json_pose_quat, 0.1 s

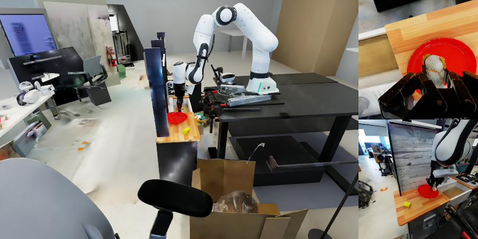R 567 31 71, 0 -2 -100, 19 98 -2, 34. Camera 590 1349 701, -1 -88 -48, -100 3 -3
{"arm": {"position": [0.567, 0.031, 0.071], "rotation": [0.000, -0.095, -0.995, 0.010], "gripper": 0.034}}

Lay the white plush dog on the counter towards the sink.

{"arm": {"position": [0.545, 0.020, 0.078], "rotation": [0.000, 0.022, -1.000, -0.002], "gripper": 0.000}}
